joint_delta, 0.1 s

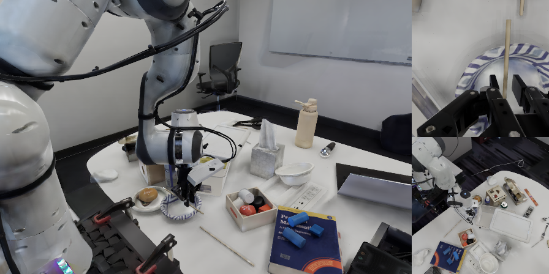R joints 0 43 2 -136 -42 177 -48, 430 81 53, 0 0 -100, -100 -1 0, 24. Camera -17 -461 649, 63 64 -44, 70 -71 -2

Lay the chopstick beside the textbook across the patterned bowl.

R488480511486502492495501
